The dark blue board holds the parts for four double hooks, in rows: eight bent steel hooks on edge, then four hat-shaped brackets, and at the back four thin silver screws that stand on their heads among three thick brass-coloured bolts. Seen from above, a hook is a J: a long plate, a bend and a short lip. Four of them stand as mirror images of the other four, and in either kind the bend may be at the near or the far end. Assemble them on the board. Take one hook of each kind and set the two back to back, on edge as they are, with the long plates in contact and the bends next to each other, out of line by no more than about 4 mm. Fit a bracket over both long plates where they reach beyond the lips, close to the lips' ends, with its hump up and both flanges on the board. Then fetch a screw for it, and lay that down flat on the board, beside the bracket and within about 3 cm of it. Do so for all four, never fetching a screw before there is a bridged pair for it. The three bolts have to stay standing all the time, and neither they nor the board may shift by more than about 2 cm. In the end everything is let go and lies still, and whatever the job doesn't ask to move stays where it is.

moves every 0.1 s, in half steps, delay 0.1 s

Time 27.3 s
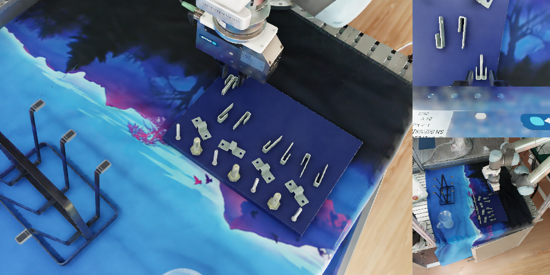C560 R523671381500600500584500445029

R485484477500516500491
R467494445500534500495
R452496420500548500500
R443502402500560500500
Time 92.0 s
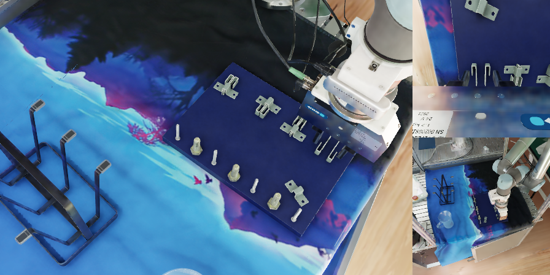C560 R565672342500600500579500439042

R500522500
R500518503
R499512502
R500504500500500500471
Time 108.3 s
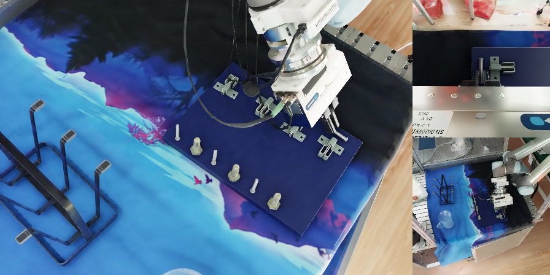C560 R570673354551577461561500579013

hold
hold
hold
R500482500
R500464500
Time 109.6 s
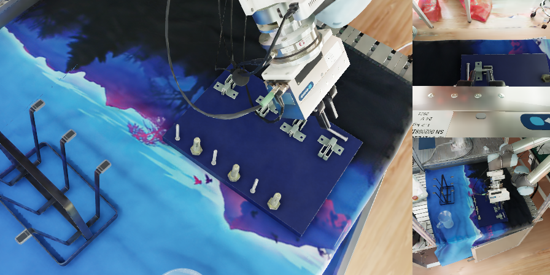C560 R559659346550577460563500578018

R390498420500510500500
R388498419500508500500
R399498428500508500500
R408500435500508500500
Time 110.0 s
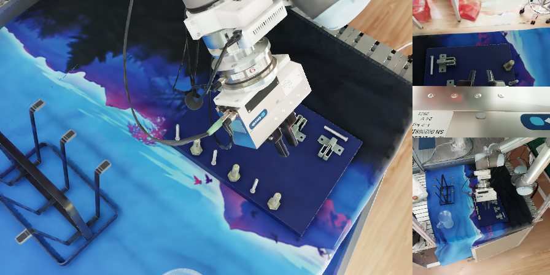C560 R539659331548577457567500574018

R437498457
R456498469
R480498486
R489498494
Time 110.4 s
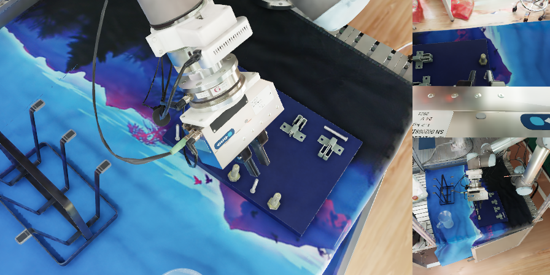C560 R530659325547577457569499573018

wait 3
R498498496
R501498493
R500504490
R500512490
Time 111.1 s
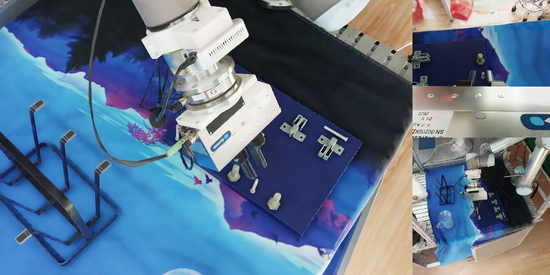C560 R530659324547577456569500573018

R501524493
R503532497
R503534500
R500532500
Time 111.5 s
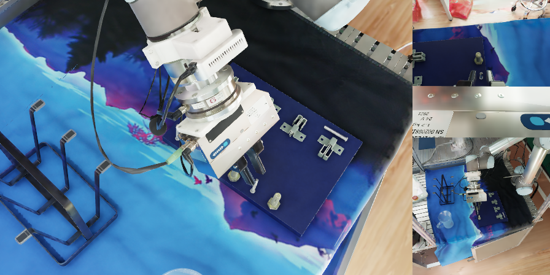C560 R530664323547577456569500573018

R500524500
R501520498
R503510500
R502508501
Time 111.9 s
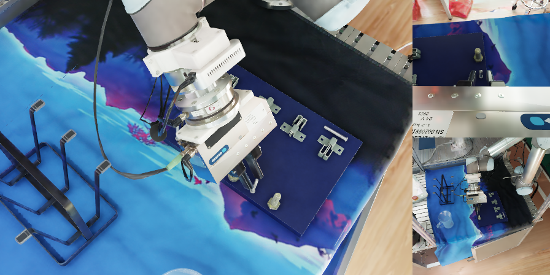C560 R530668323547577456569500573018

R502502501498500499482
R500500500498500499482
R500500500500502500494
hold
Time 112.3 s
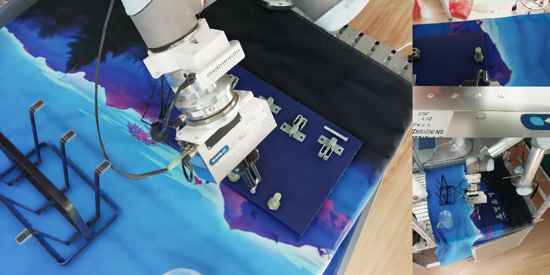C560 R530668323547576456569500572004

hold
hold
hold
R501488498
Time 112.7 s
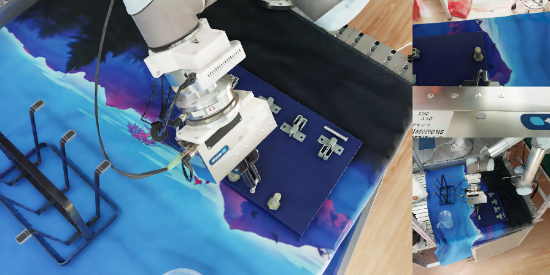C560 R530668323546577456569500572004

R501478498
R498462499
R498454499
R500460503504508495497
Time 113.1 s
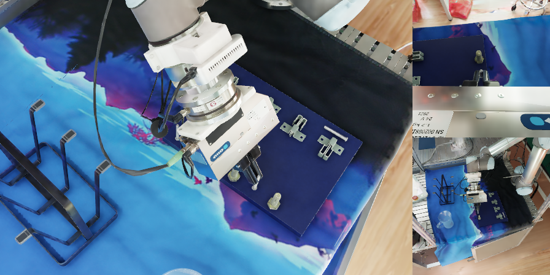C560 R530664323547577456569499572004

R503472505510516490497
R507492513525538476497
R511500522535556467497
R514510530548576457497
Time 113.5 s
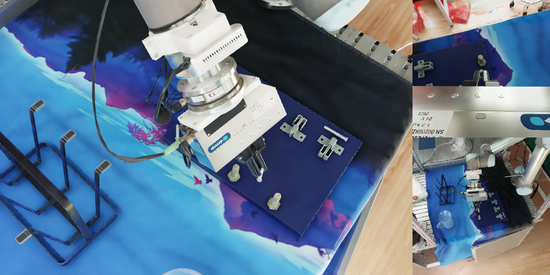C560 R531660325547577456579486560004

R519510534553584451497
R519512536557588449497
R519512536557588449497
R519512536559588450497
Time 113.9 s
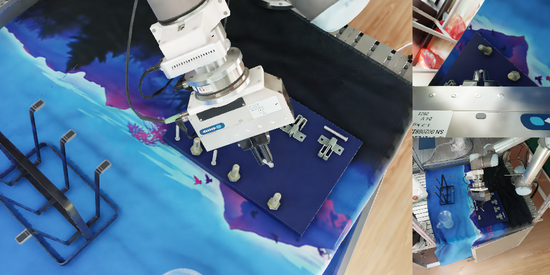C560 R535662332548577457583444494004

R519514536560590448497
R518512538559590450497
R519512536559590450497
R519512536559590450497
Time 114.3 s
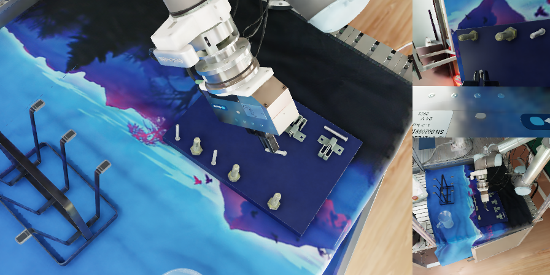C560 R539664339549577458540438433004

R519512536560588451497
R519512536560588451497
R519512536560588451497
R516512534557582456497
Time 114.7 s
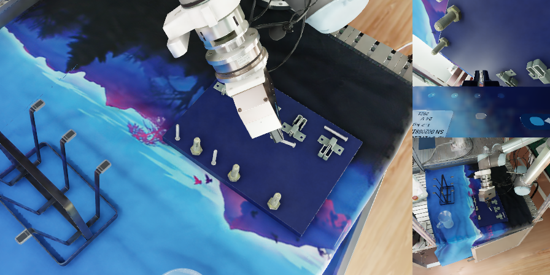C560 R543666345550577460477467408004

R514510530550572461497
R511508522534550474497
R507506513522534482497
R502502507511514493497
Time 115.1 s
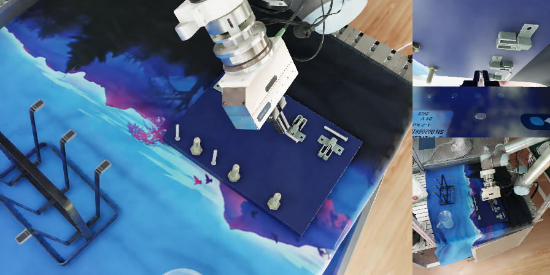C560 R545668350551576461441497419004

R500502503505506497497
hold
hold
hold
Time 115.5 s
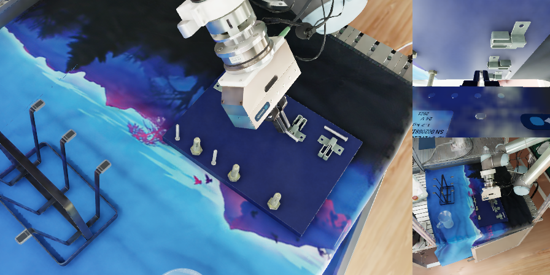C560 R546668350551577461439500421005

R498504499
R497510500500502500497
R499518502
R502524501
R500522500
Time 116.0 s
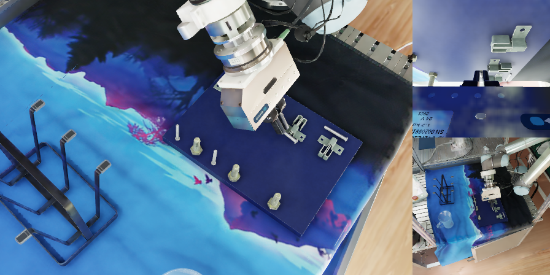C560 R545670350551577461439500421004

R500520500
R500512500500502500514
R500508500500502500507
hold
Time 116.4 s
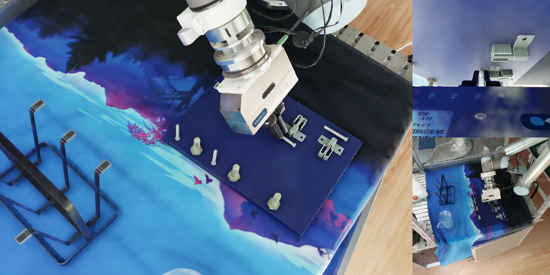C560 R545673350551577461438500421010

hold
hold
hold
R500482500
R500464500
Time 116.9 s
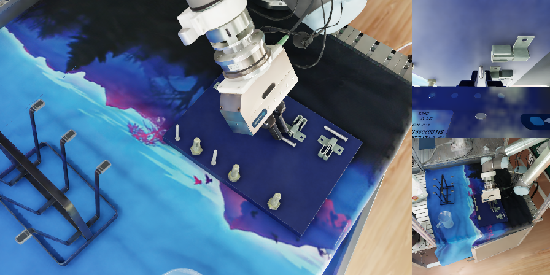C560 R546673350551577460438500422012

R498440499
R498428499
R488438496500500500508
R478454492500500500508
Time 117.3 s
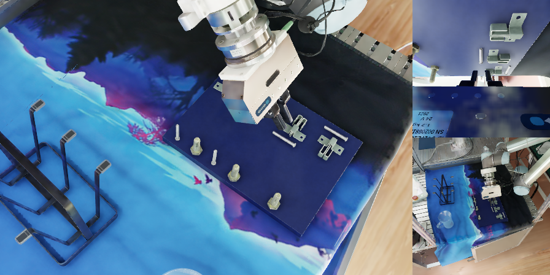C560 R545663350551577460438500422013

R448480481500504500505
R426490473499506502500
R401500463500510500500
R391498460500510500500
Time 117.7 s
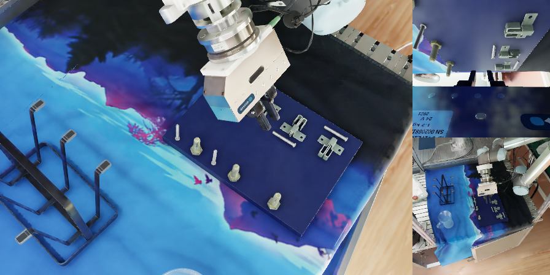C560 R535659346549577459436500423018

R394500460500510500500
R405500464500508500500
R435500475
R454498483
